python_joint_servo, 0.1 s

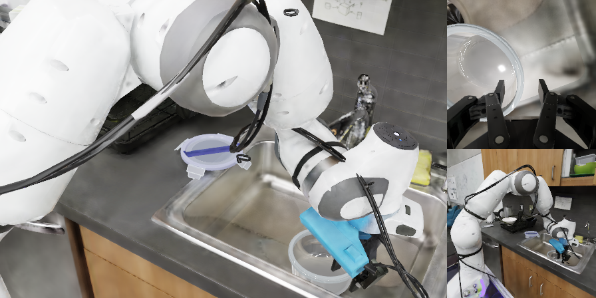R joints -19 40 -1 -110 14 150 -9, 578 -198 73, 3 11 -99, -41 -91 -11, 50. Camera -92 -394 818, 67 48 -56, 59 -81 0
arm.servo_j([-0.328, 0.690, -0.023, -1.928, 0.250, 2.617, -0.149])
arm.gripper.move(0.050)

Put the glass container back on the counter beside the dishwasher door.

arm.servo_j([-0.329, 0.738, -0.016, -1.896, 0.257, 2.647, -0.151])
